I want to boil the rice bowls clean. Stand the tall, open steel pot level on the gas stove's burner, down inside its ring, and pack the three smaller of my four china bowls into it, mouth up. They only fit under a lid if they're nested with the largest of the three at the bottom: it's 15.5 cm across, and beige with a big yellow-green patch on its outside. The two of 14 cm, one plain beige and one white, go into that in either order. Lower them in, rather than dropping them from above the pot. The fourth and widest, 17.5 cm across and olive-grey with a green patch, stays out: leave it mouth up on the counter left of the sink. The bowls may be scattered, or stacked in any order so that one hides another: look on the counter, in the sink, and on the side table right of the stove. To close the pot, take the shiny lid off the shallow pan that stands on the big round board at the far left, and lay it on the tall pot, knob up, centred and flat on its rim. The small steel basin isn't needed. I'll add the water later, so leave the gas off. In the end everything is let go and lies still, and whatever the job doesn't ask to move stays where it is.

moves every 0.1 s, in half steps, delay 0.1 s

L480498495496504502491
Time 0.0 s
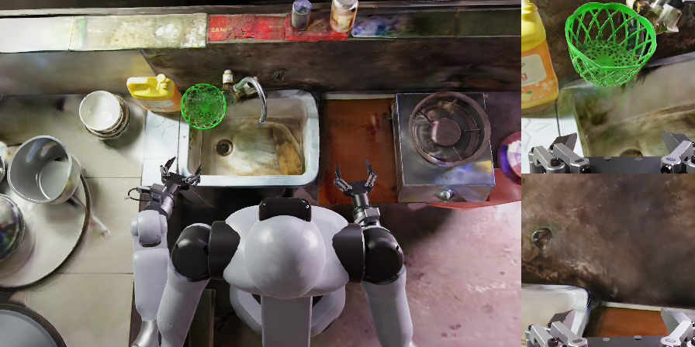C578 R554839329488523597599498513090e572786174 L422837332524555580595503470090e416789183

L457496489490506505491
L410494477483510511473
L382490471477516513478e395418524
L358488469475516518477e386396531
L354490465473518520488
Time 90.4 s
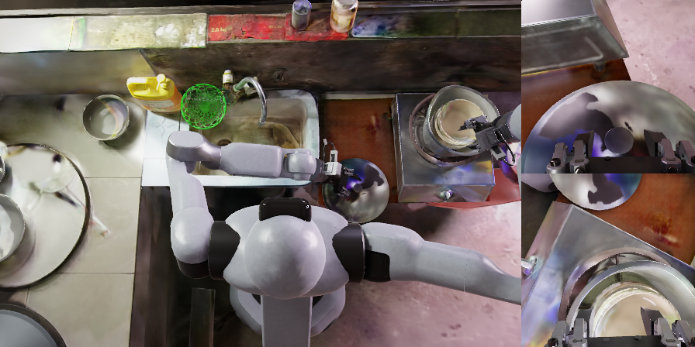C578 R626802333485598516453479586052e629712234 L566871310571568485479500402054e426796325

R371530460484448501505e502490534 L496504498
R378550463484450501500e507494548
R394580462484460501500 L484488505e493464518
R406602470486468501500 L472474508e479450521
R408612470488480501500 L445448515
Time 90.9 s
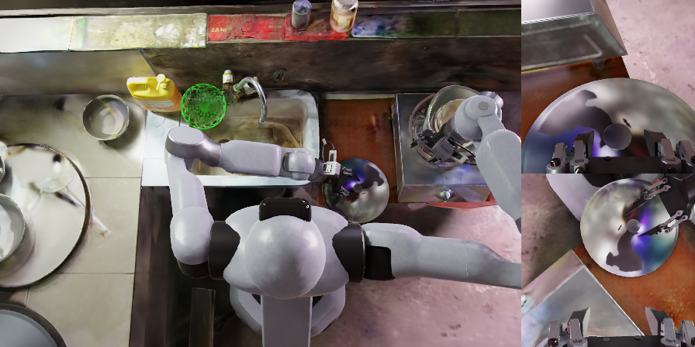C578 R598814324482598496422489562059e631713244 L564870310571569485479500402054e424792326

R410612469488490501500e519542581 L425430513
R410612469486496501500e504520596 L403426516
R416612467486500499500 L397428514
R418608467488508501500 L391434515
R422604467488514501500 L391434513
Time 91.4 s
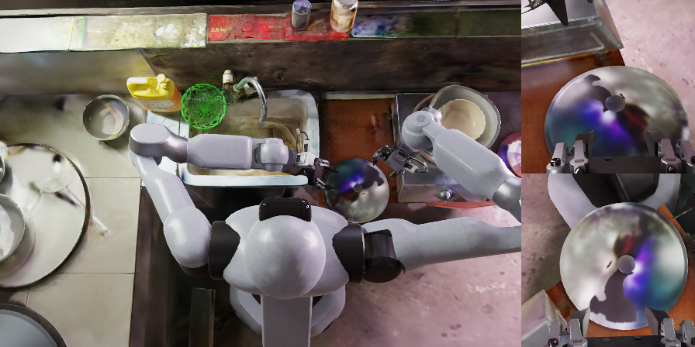C578 R576843318483597486420495560059e633722266 L542855315571569485479500402054e403777323

R444578473490512499500 L395440512
R463552482492506498500 L401442512
R482524495 L428458510
R496508500 L454470507
R500502504 L482486499
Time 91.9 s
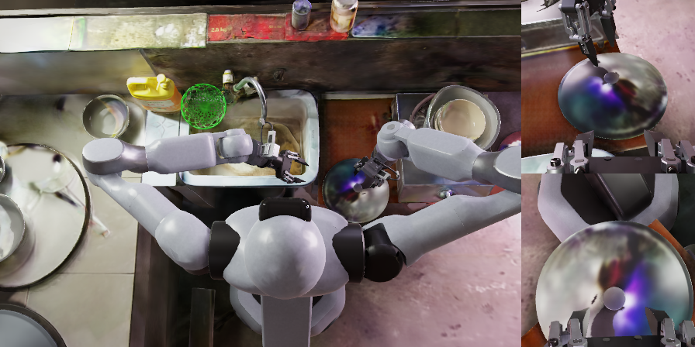C578 R566857313482596480425500566059e628723286 L518842318571569485479500402054e382762310

R500502504 L496494500
R500500506 L502498498
L502498498
hold
hold
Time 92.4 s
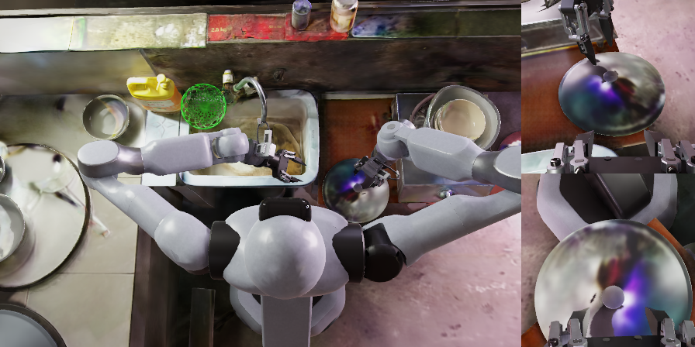C578 R566857313482596481425499566059e628723286 L517841318571569485479500402054e380761308

hold
hold
R500520494
R497538490
R497556480
R495564482
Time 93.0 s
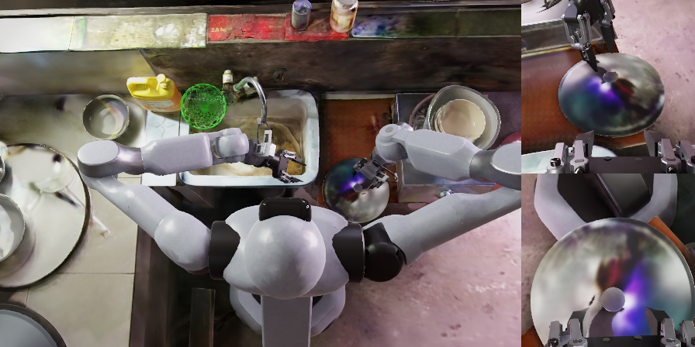C578 R565862313482597481425499566059e627725289 L517841318571569485479500402054e380761308

R495558482
R495548486
R498526492
R500508496
hold
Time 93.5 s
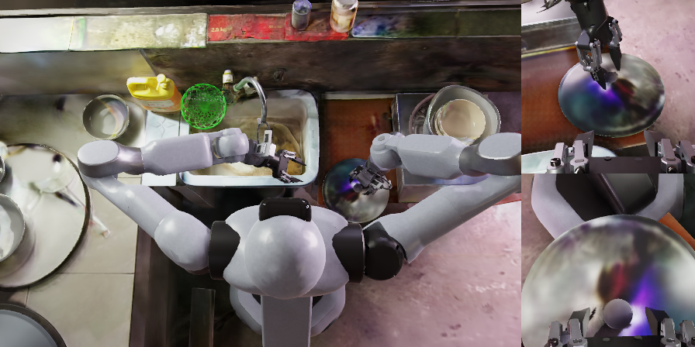C578 R564873310482596481425499566059e625730296 L517841318571569485479500402054e380761308

hold
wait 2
R502500500500500500460
R502500500500500500460
R500500500500500500460
R500500498500500500470
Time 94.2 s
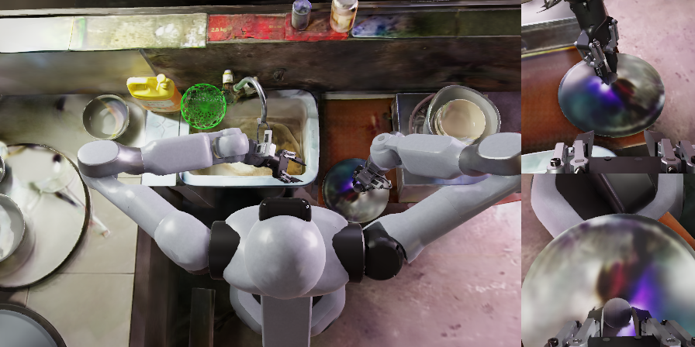C578 R564873310482597481425499566030e625730296 L517841318571569485479500402054e380761308

R500500498500500500472
R500500500500500500472
R500500500500500500472
R500480498
R500458498
R496448500
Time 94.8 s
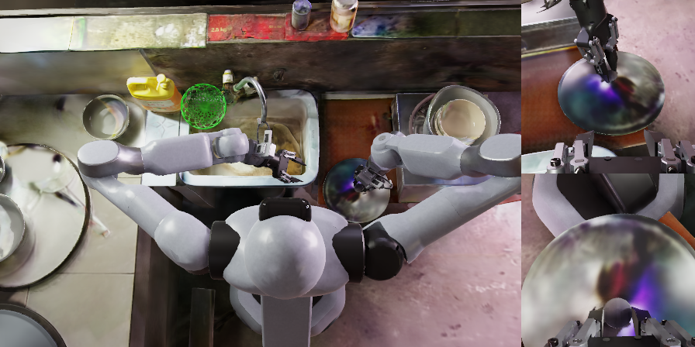C578 R564871310483597481425500566029e626729294 L517841318571569485479500402054e380761308

R494448500
R496470500
R496488500
R498498498
R498498498
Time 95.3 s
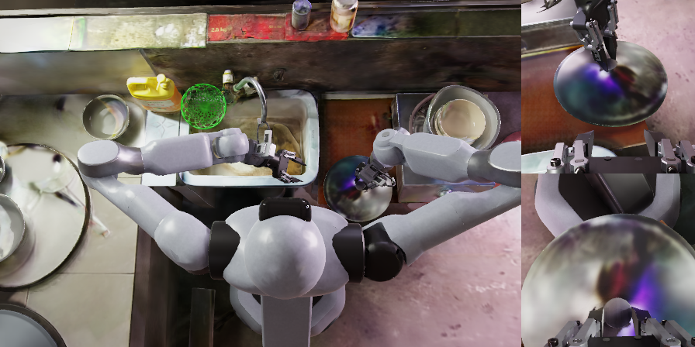C578 R564863310482597481425499566029e628725288 L517841318571569485479500402054e380761308

R498498498
R498498498
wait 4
R500476500500502500490
R500454500500504500490
R500414504500508502490
R502386506500510502490
R515370519504512502490
R530368528504514500490
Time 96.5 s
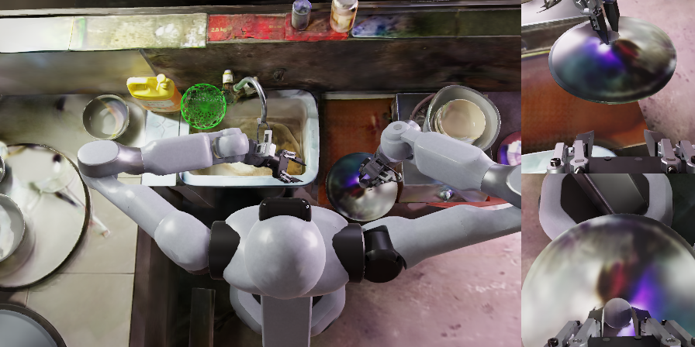C578 R565844309481596480429501571029e631721274 L517841318571569485479500402054e380761308

R544372537504516500490
R555376547506518500490
R561378548506520500490e490466440
R561378548504520500490e475436455
R577404551504520496490
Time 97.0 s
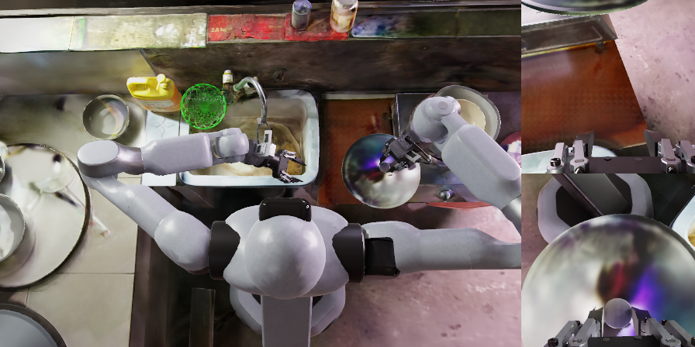C578 R576812316477596483440500580029e634719253 L517841318571569485479500402054e380761308

R583430555504522498490
R600464562502526500490e478456501
R619484573502530500490e475452520
R631496574500534498490
R631498576500534498490
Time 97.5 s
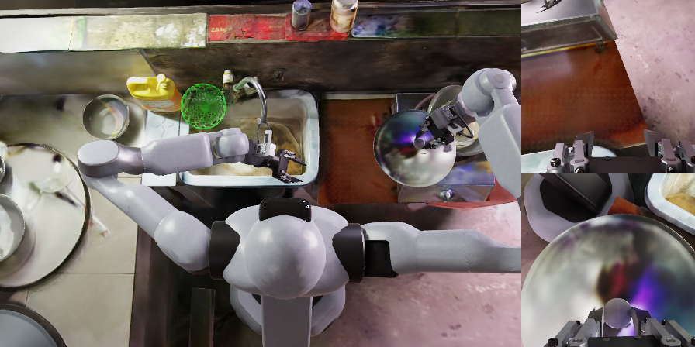C578 R599800330475596489457499590029e629708253 L517841318571569485479500402054e380761308

R631496576500532498490e482474559
R629496578502532498490e474470572
R625498573502532496490
R616502563500530498490
R579514545502520498490e484498563
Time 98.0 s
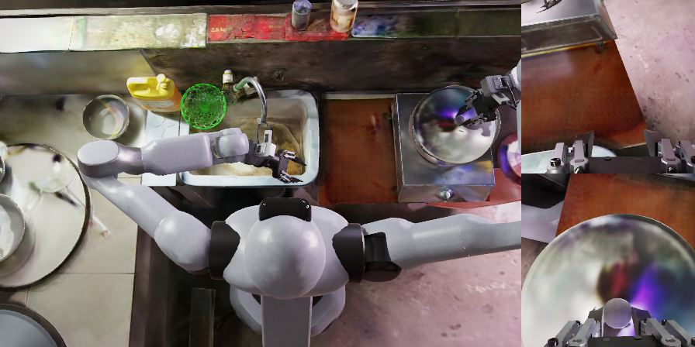C578 R629801347473596495482500598029e626706267 L517841318571569485479500402054e380761308

R552528533502510496490e481494549
R525536513
R512538505
R504526504
R502518502
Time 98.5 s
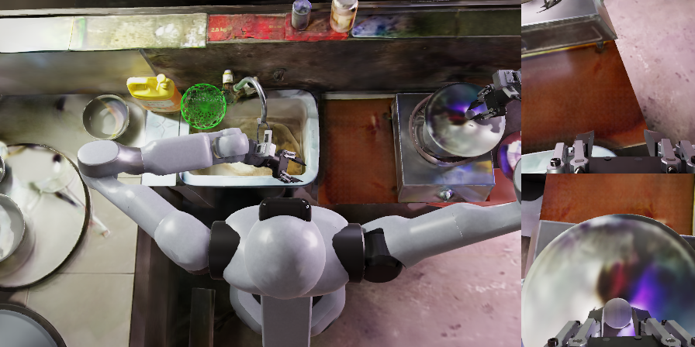C578 R637808352474596497488500599029e624707276 L517841318571569485479500402054e380761308

R502508502e491490511
R502504502e489488509
R506500502
R504500502
R504498504
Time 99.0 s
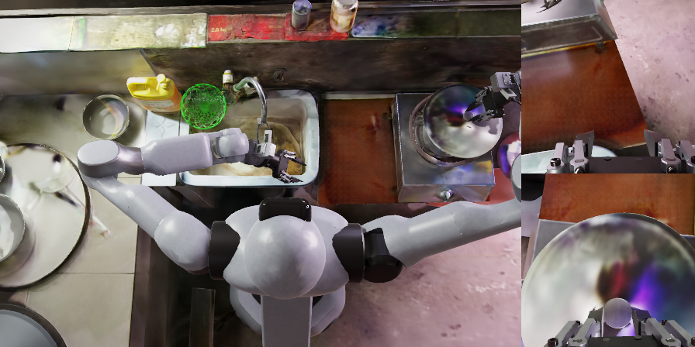C578 R637810352473596497488500599029e623706277 L517841318571569485479500402054e380761308

R504498502
R504498502
R504498502
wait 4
R500500500500500500527
R500500500500500500527
R498500500500500500523
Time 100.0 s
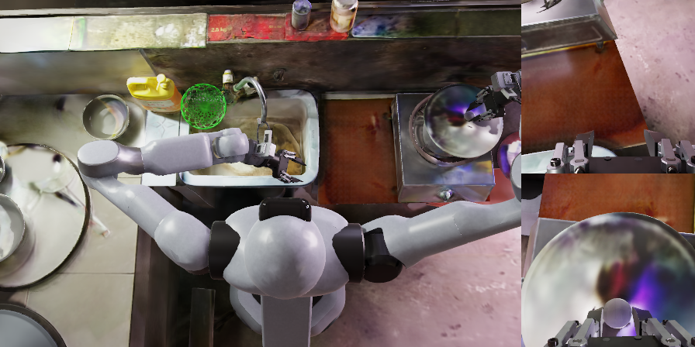C578 R638810352474596497488500599040e623706277 L517841318571569485479500402054e380761308

R498502500500500500507
hold
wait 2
R504482500
R510462501
R516440493
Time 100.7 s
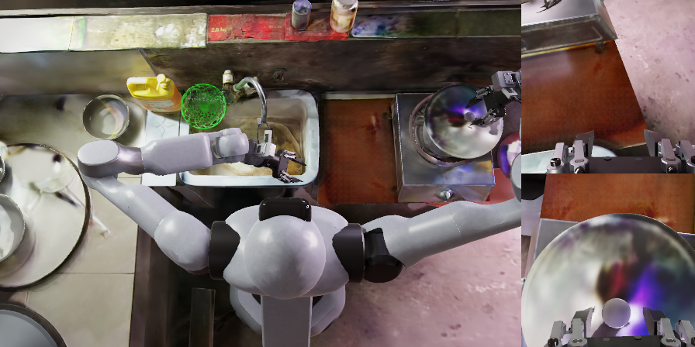C578 R638808352474596497488500599054e623705276 L517841318571569485479500402054e380761308

R517430481
R515442445
R511458417e495464418
R503478422e488466435
R503482444
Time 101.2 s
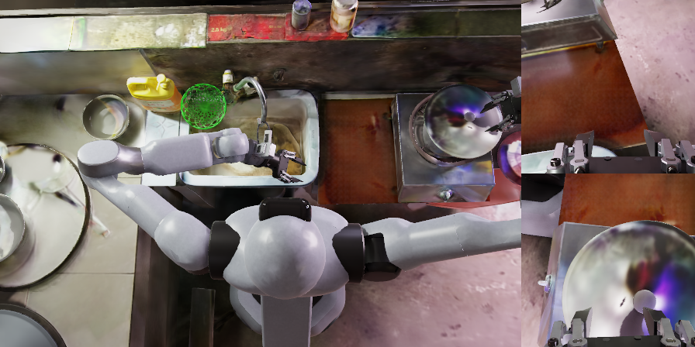C578 R641794341474597498488499599054e622700265 L517841318571569485479500402054e380761308

R500492472
R499498488
R500502496
hold
hold
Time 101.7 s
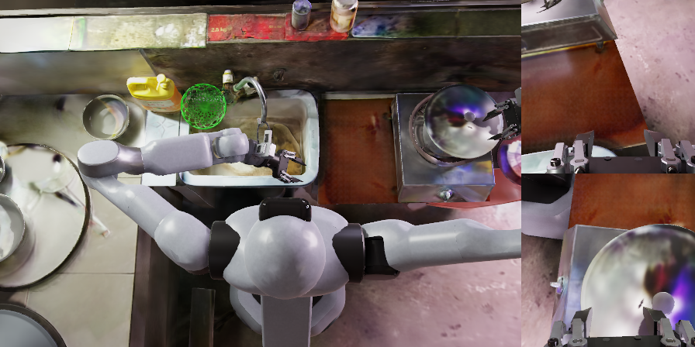C578 R641793336474597498488499599054e621698260 L517841318571569485479500402054e380761308

hold
hold
hold
hold
hold
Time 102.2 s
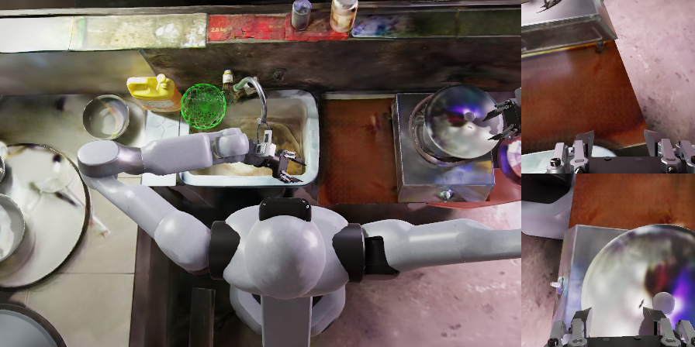C578 R641793336474597498488499599054e621698260 L517841318571569485479500402054e380761308

hold
hold
hold
hold
hold
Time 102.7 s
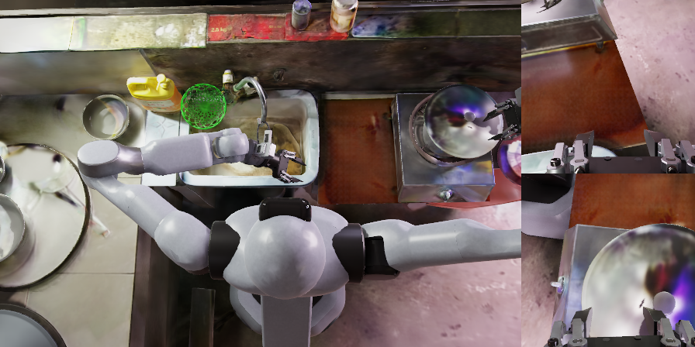C578 R642793336474597498488499599054e621698260 L517841318571569485479500402054e380761308

done
